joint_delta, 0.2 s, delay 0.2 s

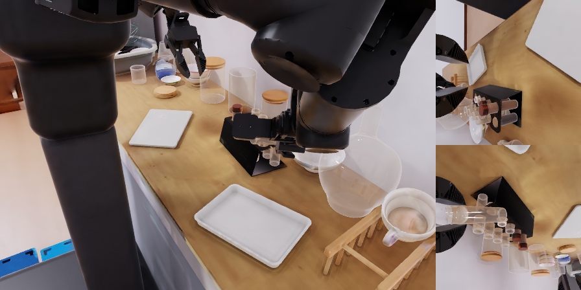R joints 97 -110 -56 -109 25 -8 -3, 404 -160 152, 41 69 -60, 37 47 80, 28. L joints 54 115 20 -110 -128 10 40, 350 200 215, -6 -70 -71, 100 -7 -1, 37. Camera -85 -708 580, 42 74 -53, 87 -49 0

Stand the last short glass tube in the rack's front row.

R397426504417809526665486 L494494496498498499502501
